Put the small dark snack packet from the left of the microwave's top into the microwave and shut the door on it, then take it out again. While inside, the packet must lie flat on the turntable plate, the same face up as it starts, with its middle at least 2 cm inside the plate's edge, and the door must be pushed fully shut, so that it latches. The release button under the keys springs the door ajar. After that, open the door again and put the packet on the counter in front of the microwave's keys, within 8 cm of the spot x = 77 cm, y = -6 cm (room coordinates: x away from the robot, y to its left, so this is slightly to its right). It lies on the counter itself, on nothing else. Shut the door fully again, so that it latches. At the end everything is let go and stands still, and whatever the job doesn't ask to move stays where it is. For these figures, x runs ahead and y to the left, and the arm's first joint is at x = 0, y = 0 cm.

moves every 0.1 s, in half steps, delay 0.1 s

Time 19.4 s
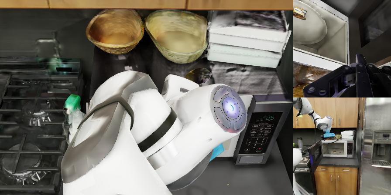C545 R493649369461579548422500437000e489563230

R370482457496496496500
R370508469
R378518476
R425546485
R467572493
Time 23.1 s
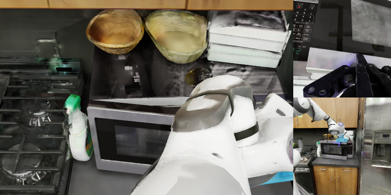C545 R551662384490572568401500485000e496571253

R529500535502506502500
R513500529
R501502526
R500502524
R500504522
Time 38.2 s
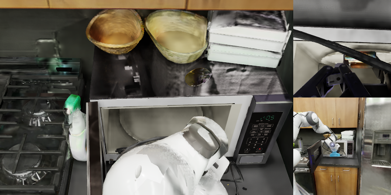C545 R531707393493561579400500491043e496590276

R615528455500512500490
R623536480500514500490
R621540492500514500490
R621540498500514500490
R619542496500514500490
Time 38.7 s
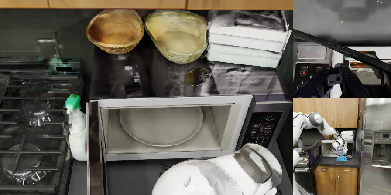C545 R562715383502560580400500502043e505594277

R592544503500508500490
R574548507
R553550509
R543548510
R523536508
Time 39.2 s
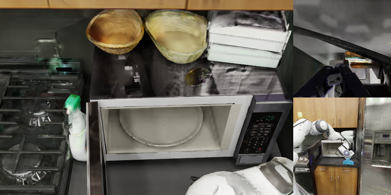C545 R582726383506560579400500508043e514607282

R511522507
R502514504
R502516502
R502514500
R502504502
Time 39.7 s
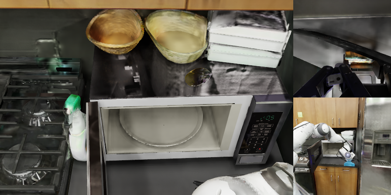C545 R585733384506561579400500508043e516613284

hold
hold
R500500502500500500526
R500500502500500500526
R499466494500500500526
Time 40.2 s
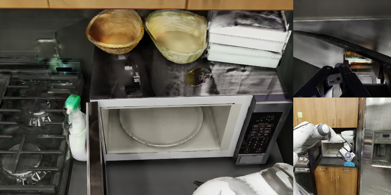C545 R585733384506560580400500507046e516612283

R498436484500500500518
R474406477498494500509
R448404477494488501500
R413410482490480501460
R399406482490476499460
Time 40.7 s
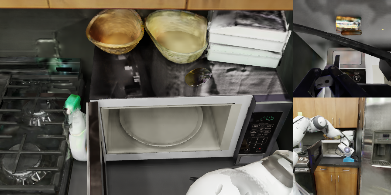C545 R579714381502561579400501501067e512598277

R393406482490476499460
R395406480488476501460
R397406480488476499460
R397406480488474499465
R398410478488476499475
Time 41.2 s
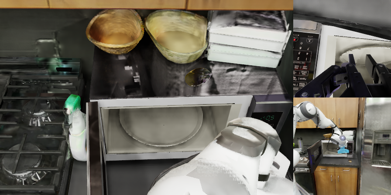C545 R551689378485568572402502479020e500578261

R397410480488476499485
R394414478488476499495
R390418475488476499500
R388426471488478497500
R386428469490480495500
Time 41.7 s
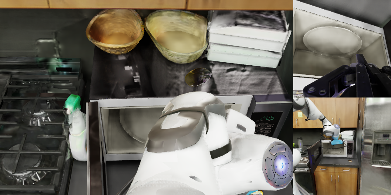C545 R523666374471574561410500457000e493567242

R383436466490480495500
R383436464490480495500
R381440466490480495500
R379444466490480495500
R372466471492488495500
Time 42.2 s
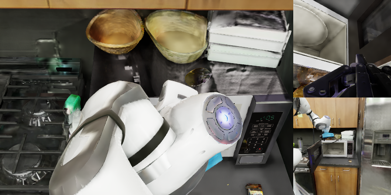C545 R495650367464579551419501442000e489562226

R372486475
R372510477
R375516480
R427546487
R468570495
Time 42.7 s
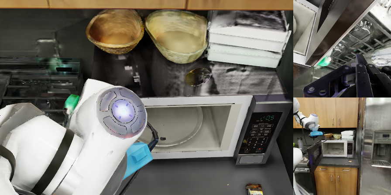C545 R459648360463581546422500437000e485561219

R506578503
R504560504
R500524502
R502508500
R500496502
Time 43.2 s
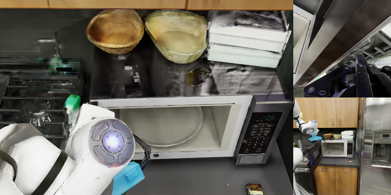C545 R458661360464581546422500438000e484562225

hold
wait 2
R512500499
R522500500
R530500501
R528500503
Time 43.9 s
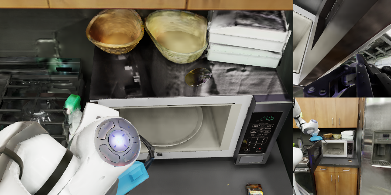C545 R461661360464581546422500438000e484562225

R544498502500504500500
R564500502500506500500
R586500500500508500500
R587502498500508500500
R578500502500508500500
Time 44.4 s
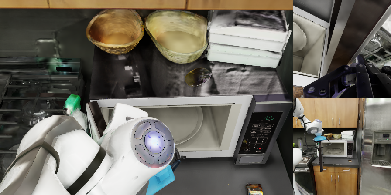C545 R476661361466581548419500442000e486562225

R574500505500508500500
R579500512502510500500
R585502516502510500500
R594504525504514502500
R611502533506520503500
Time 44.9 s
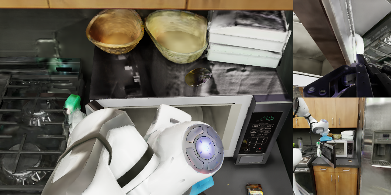C545 R497661362470580552413500450000e489562227

R619502540508522503500
R610502543506520503500
R604502548506520503500
R608502549506520503500
R604504548508520503500
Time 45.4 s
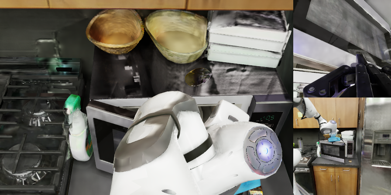C545 R526661372480577561405500468000e492565238

R600504550508518503500
R595504553508518501500
R595506555508520501500
R583506552508518501500
R570506547508514501500
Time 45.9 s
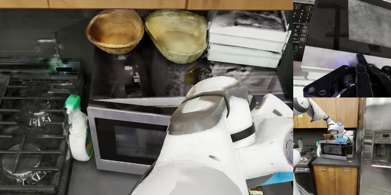C545 R551662384490573568401500486000e496571252

R540502540504506500500
R521500534
R503500528
R502500524
R500502522
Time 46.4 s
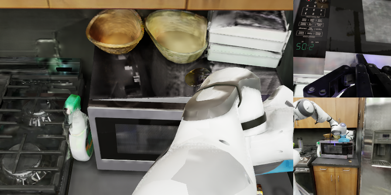C545 R559663392493571570401500490000e499576260

R500502522
R500502524
R499502528
R497502528
R497502526
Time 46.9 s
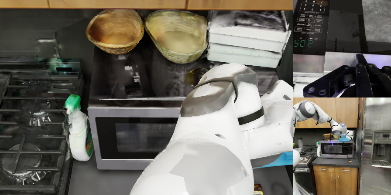C545 R559663396493571570401500490000e499578262

R498502522
R496502520
R496502518
R496502518
R496502516
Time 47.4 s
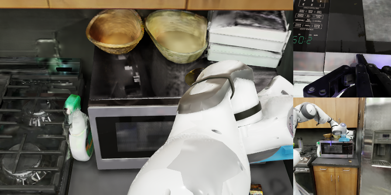C545 R559663400493571570400500490000e500580265

R496502516
R495502512
R495502508
R495502508
R495502508
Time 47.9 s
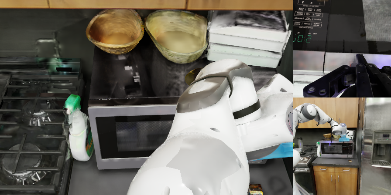C545 R559663401493571570400500490000e500580265

R495502508
R495502508
R495502508
R495502508
R495496473502500500540
R492490439502500500540
R490482397502500500540
R490478378500500502540
R491486405500500500540
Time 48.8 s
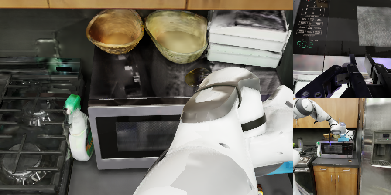C545 R558660387493571571400500490027e498574256

R492492435500500500540
R496500478500500500540
R499502494500500500539
R502500502500500498529
R502500502500500500520
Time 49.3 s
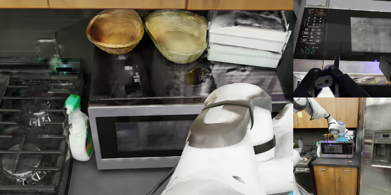C545 R557658376493570571400500490074e497568245

R500502500500500500511
hold
hold
hold
hold
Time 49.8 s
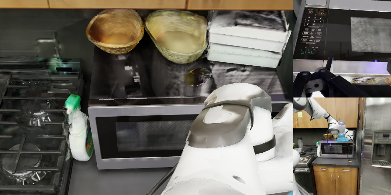C545 R557658376493571571401500490089e497568245

hold
hold
hold
hold
hold
